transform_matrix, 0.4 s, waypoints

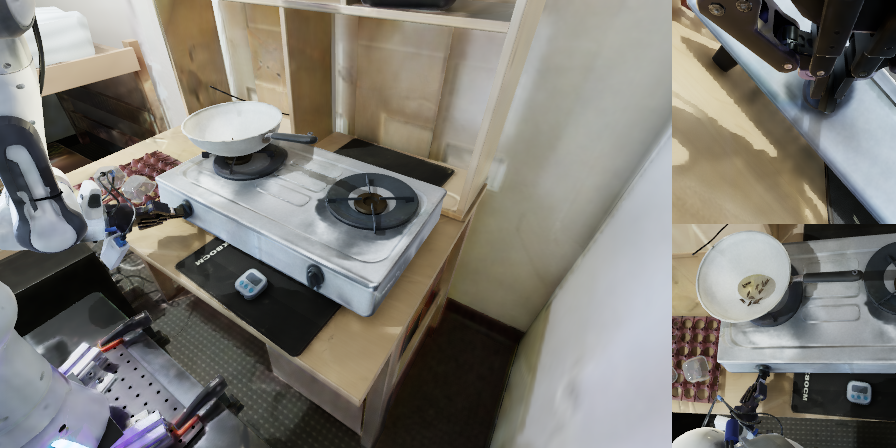R 417 271 71, 90 -20 -38, 15 -68 72, 11. Camera 101 -466 624, 61 44 -65, 58 -81 -1
matrix: 0.401 0.153 0.903 0.417 0.710 -0.675 -0.201 0.271 0.579 0.721 -0.379 0.071; gripper: 0.011

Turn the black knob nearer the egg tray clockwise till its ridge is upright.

matrix: 0.437 0.072 0.896 0.419 0.424 -0.896 -0.135 0.271 0.793 0.439 -0.422 0.072; gripper: 0.000
